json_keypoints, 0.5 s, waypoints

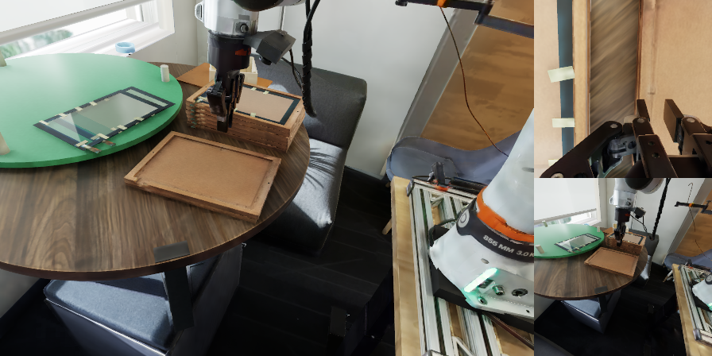R 532 10 76, -2 9 -100, -11 99 10, 22. Camera 295 485 391, 21 -74 -65, -93 -36 12
{"arm": {"points": [533.6, -1.4, 195.2, 534.1, -10.8, 73.7, 529.4, 30.6, 77.7]}}

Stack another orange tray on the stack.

{"arm": {"points": [530.5, -0.6, 154.7, 531.8, -10.4, 33.3, 527.1, 31.3, 37.2]}}
